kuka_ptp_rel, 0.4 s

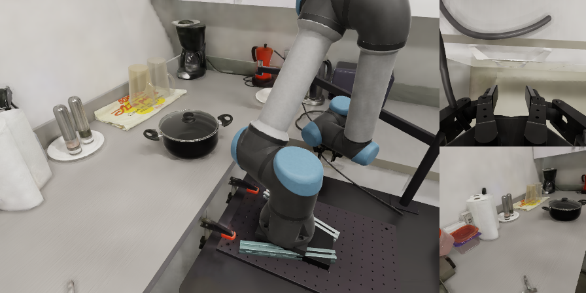R joints -300 -62 142 -185 -82 -30, 458 -65 2, 30 0 -95, 3 -100 1, 39. Camera -521 -38 675, 74 35 -58, 43 -91 0

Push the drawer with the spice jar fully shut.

PTP_REL {A1 -0.48, A2 4.80, A3 -0.77, A4 -5.35, A5 0.95, A6 -0.13}
GRIP(9.2)
